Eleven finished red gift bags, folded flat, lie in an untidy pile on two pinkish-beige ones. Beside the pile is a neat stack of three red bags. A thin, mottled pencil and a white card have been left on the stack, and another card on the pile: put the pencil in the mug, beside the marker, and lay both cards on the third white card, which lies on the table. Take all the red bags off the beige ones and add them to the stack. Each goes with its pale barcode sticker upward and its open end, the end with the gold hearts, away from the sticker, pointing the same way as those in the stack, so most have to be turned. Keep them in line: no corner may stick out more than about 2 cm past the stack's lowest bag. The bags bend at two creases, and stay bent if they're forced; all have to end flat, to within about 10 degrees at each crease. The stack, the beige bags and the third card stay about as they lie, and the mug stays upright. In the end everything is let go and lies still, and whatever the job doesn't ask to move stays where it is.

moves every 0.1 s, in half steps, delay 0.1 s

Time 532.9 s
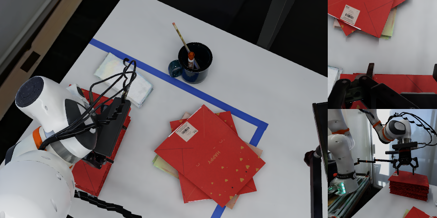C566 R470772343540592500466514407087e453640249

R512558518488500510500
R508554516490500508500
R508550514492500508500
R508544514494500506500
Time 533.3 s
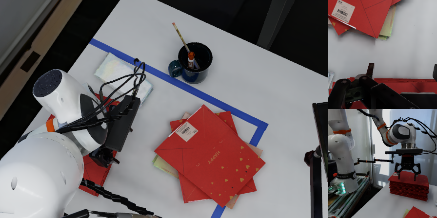C566 R473778344536593493466506406087e453641258

R508538512494500506500
R508534512496500506500
R508532510496500506500
R508532510496500506500
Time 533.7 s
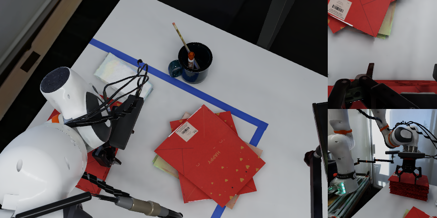C566 R473783345534593490466502406087e453642263

R508530508
R506524508
R506520508
R504514508
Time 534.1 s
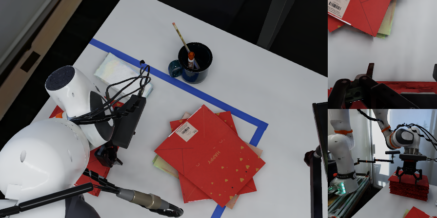C566 R474785345533594487467499406087e453643266

R504512506
R504512506
R504512506
R504510504
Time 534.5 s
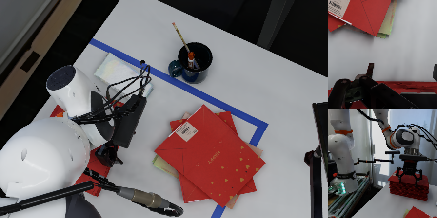C566 R474785346533594488466499406087e453643267

R502508502
R500504500
hold
hold
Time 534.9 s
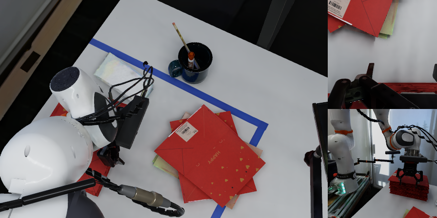C566 R475787346532594488466500406087e453643268

R496498500
hold
hold
hold
R486500504
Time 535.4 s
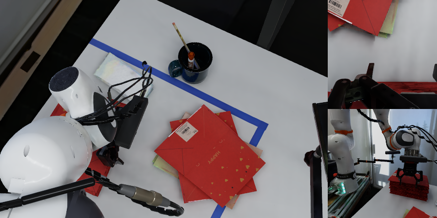C566 R474787346532594488466500406087e453643268

R472502509
R458502515
R452502517
R464500513
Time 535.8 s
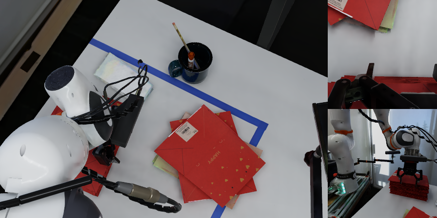C566 R470787347531594489468500405087e452644268

R480500506
R500482496498506496500
R514464490498506496500
R516424488498506496500
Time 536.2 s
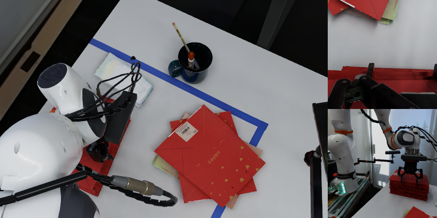C566 R467786349531595490468500405087e451644268

R516388488498506496500
R512400486
R508426486
R504460482
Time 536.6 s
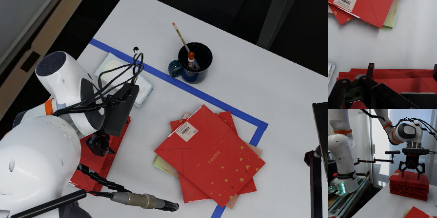C566 R469776350531594489466501406087e452642263

R502484480
R500492480
R500494480
R500494484
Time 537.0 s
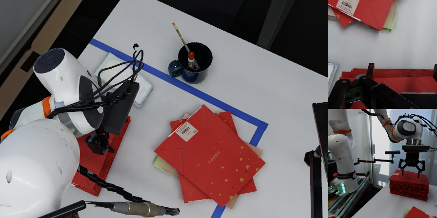C566 R469773349532594489466500406087e452641260

R502492488
R504494492
R504494496
hold
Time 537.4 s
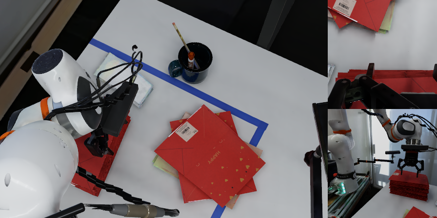C566 R469772348532594488466500406087e452641259

hold
hold
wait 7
R526488493504514496500
R550474485508528494500
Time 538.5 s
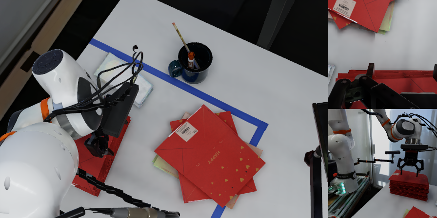C566 R470772347532594488465500406087e453641257

R550472485508528492500
R566470481512534490494
R576474474514540488495
R568480477512534488500
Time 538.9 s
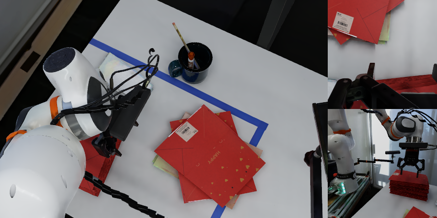C566 R477769345532594486453503412083e453640255

R575486472512536486500
R581488470514540486500
R568490475512534486500
R573492473512538486493
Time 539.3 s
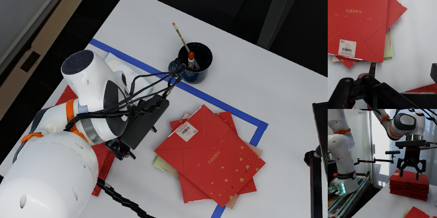C566 R487768342534593484439509422082e455640253

R579494472514540486493
R568494477512534486495
R576498474514536486500
R580500474516540486500
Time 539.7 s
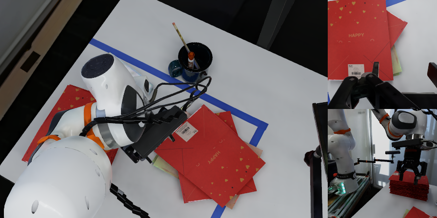C566 R498767338535592482426515434075e456640252

R568500479514534486500
R574504479514536486493
R580508480516538486493
R568508487516532488495
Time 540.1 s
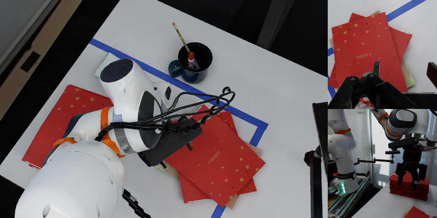C566 R508767333536591479417521449071e457640251

R576514486516534486500
R582520486516538484500
R568520491514532486500
R576526490514536486494
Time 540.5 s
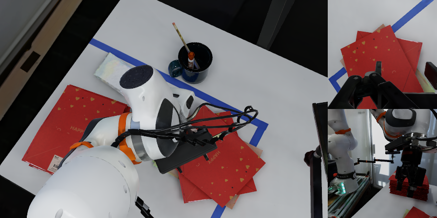C566 R519767328536590477410529468068e459640252

R584526490514538486494
R576522496512532486495
R584526494512536486500
R590530494512540484500
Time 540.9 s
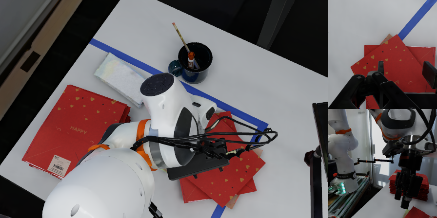C566 R527770325536590476407532483062e461641254

R578528498512532484500
R586534496512534484500
R590540494512538484500
R578534496510532484500
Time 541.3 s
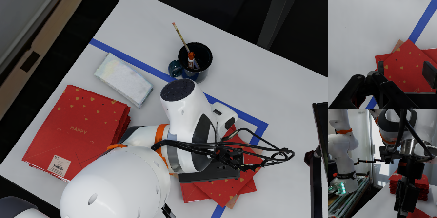C566 R536773322535590474407537502062e463642258

R582542494510536484500
R586548494512538482500
R574542499510532484500
R578552496510534484500
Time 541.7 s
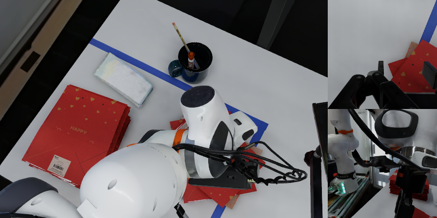C566 R546777319534590472411541520062e467644264

R580560494510538484500
R568554499510532486500
R564564499510534486500
R554568503510534486500
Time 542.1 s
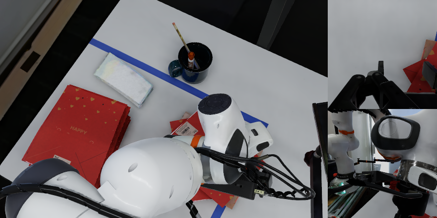C566 R554784316534589470418544536062e472647271

R550570505510534488500
R540556507508526490500
R532550509508522490500
R526544509506520490500
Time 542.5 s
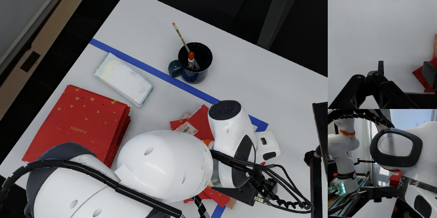C566 R559792315533589468426546550062e476652279

R522542510506518492500
R520540510506516492500
R520536510506514492500
R520534508506514492500
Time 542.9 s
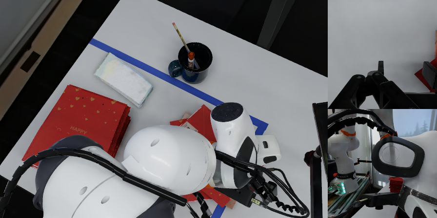C566 R560796315533589467431546556062e477655282

R518532508506514492500
R518532508506514494500
R518530508504512494500
R518524508504508494500
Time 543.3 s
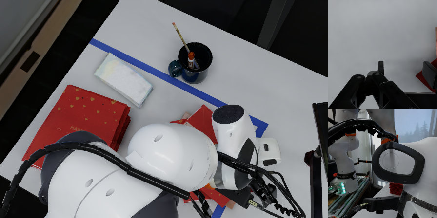C566 R561799315532589466435546560062e478656284

R516518508504506494500
R514514508504504494500
R514512506502502496500
R512510506
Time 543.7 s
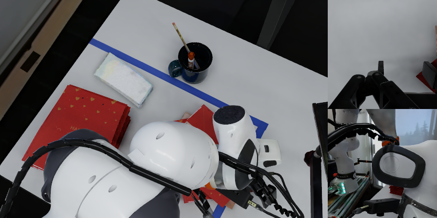C566 R561800315532589466436546561062e479657285

R512510506
R508508504
R504506504
hold
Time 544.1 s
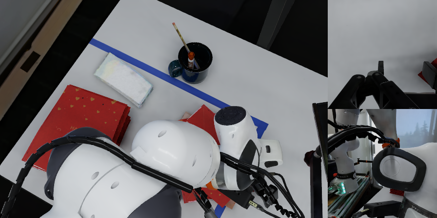C566 R563801316533589467437547562062e479658287

hold
R498496500
R498496500
R498496498
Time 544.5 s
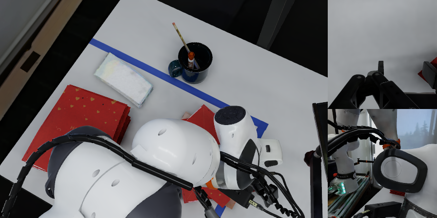C566 R563802316533588467437547562062e479659287

R498498498
R498498498
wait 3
R488494508
R476492518
R463492533
R451492541
R445492545
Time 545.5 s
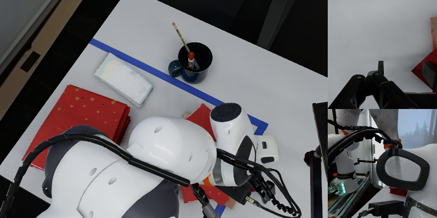C566 R560802320534588468437547561062e478659288

R441490545
R447468541
R451446535
R443442539494508504500
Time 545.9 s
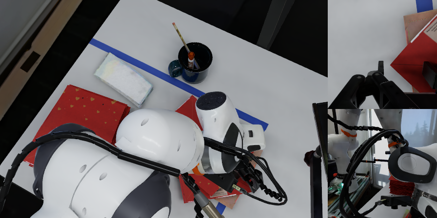C566 R554801326535588468436547561062e475658289

R431446545488512506500
R419456552484514508500
R435472541486512508500
R435484541486512508500
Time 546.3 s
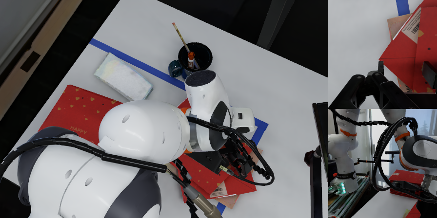C566 R545794333532587462438549561062e471656288

R435492539484512508500
R427498545482514508500
R441502541484510506500
R437508545484512506505
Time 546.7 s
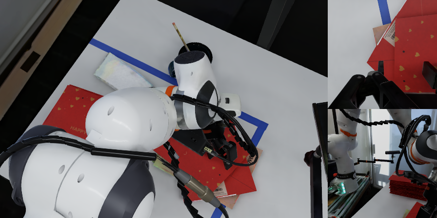C566 R535791339527585456439551561062e468657291

R435512547482512506505
R425512552480514508500
R441512545484512506500
R439514547482512506500
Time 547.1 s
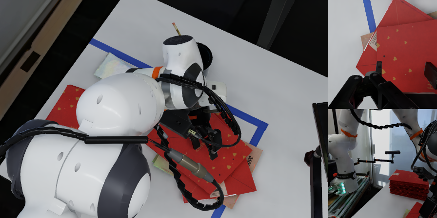C566 R525791345523583448440554560067e466661296

R435514549482514508500
R425514554480514510500
R439514547484512508500
R437518549482512508500
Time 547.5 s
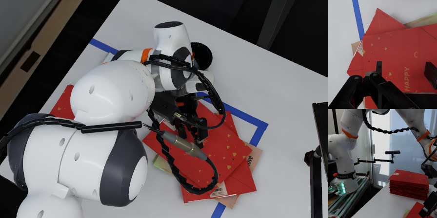C566 R515791353518579441442557558067e464668303

R431520549482514508500
R425520554480514508500
R437520547484512508500
R445522545486510508500
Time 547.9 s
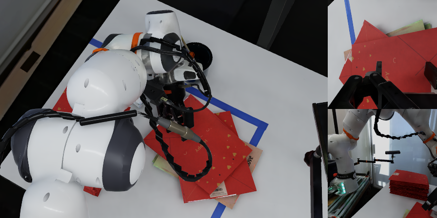C566 R506792358513575435443560557067e463674308

R453522539486510508500
R457520535488510506500
R461520531488510506500
R465518527490510506500
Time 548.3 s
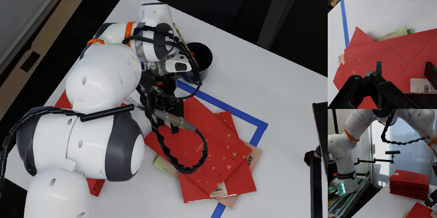C566 R500794363510571431444562555067e462682313

R468516523492508506500
R472516519492508506500
R472514517494508506500
R472514515494508506500
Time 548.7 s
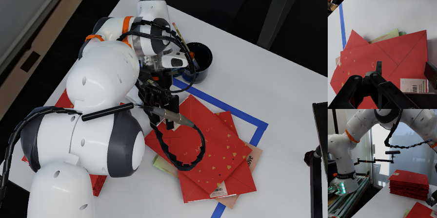C566 R497795366509569428444563554067e462687316

R470514515494508506500
R474512511494506506500
R480510508496506506500
R484510504496506506500
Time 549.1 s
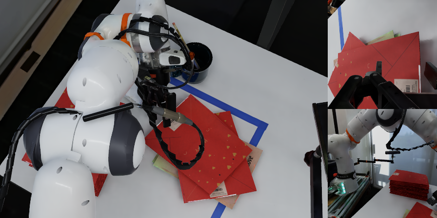C566 R495796368507568427444563554067e462691318

R486508500496506506500
R486508500496506506500
R488508498498506506500
R490508500498504504500
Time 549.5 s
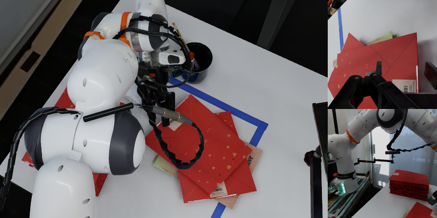C566 R494796368506567426444564554067e462692318

R494506500
hold
hold
hold
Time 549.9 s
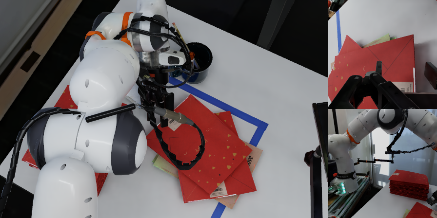C566 R493797368504567426444563554067e463694319

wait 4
R508520490
R514544480500496500500
R523560472
R533572465
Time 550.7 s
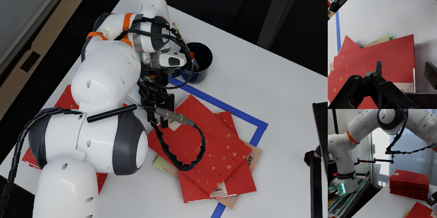C566 R494799367504567425444563554067e463695319

R531558471
R526538481
R520518492504494498500
R514506498504492498500
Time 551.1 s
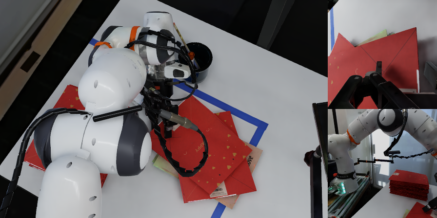C566 R496807363502566425445564554067e465697319

R512504500504492498460
R512502498504492498460
R512502498504492498460
R512502498504494498460
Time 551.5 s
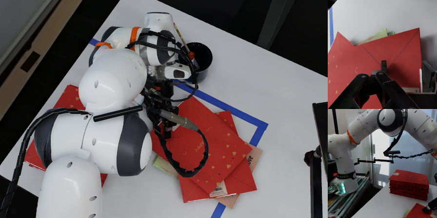C566 R496807364503566425445563554046e465696319

R512506496502494500460
R514516492502494500460
R514520490500496500462
R514520490500496500462
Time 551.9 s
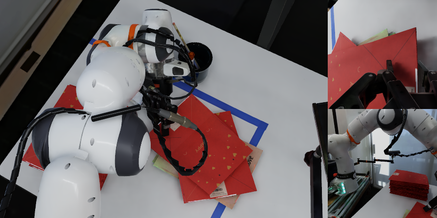C566 R496805364504567426444563554039e464695319

R514520490500496500462
R514520490
R514520490
R514520490
R514520490
R510486496
R508450504
R512408500
R518374492500494500466
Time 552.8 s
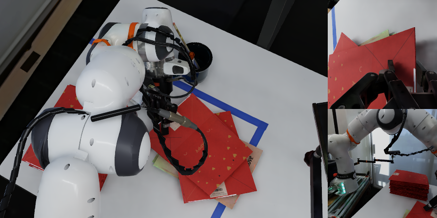C566 R496802365504567426445563555032e464693318

R528352477500494500471
R535342461498494502477
R543346443498496502483
R551352431496496502489
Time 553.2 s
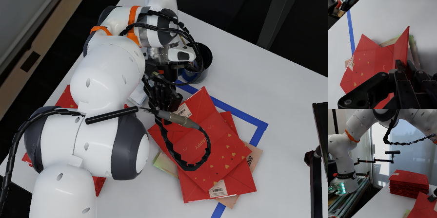C566 R500784365505568427445563555011e464684314

R560366419496496502491
R568376409496496504491
R549374427496496504491
R527366447
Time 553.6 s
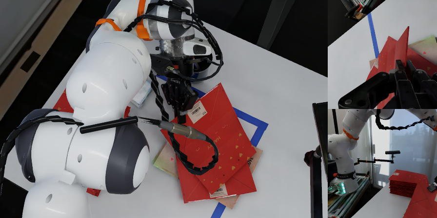C566 R510765356505568427445563555010e465672306

R505400468
R496436482
R496468486
R498488486494496500491
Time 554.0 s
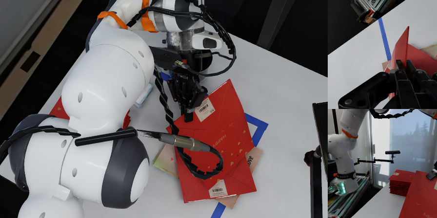C566 R512751353504569428445562556010e465665301

R500492486494496500491
R502490488496496500491
R502490492
R500490494
